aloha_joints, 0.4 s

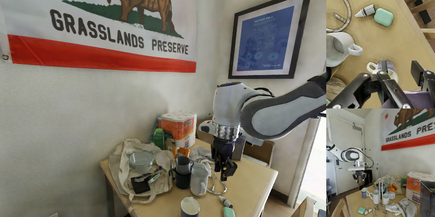R joints 13 -2 7 -133 -5 129 -35, 475 151 250, 0 -7 -100, -83 55 -4, 41. Camera 279 604 604, 75 -62 -22, -63 -78 1
[0.220, -0.038, 0.114, -2.314, -0.087, 2.251, -0.607, 0.47]

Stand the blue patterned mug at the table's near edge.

[0.278, 0.252, 0.173, -2.228, -0.112, 2.486, -0.798, 0.48]
